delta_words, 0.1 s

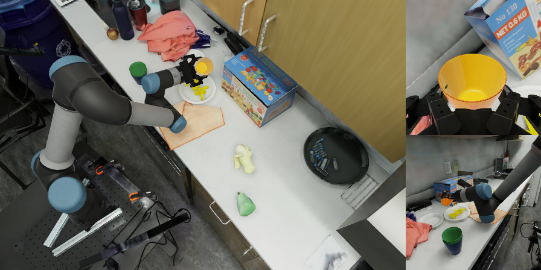R 3 1012 846, 74 34 58, 30 60 -74, 67. Camera 1120, 0 89 45, 100 0 0

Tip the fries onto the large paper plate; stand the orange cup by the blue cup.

R left 2 down 2 tipaway 0 close 40
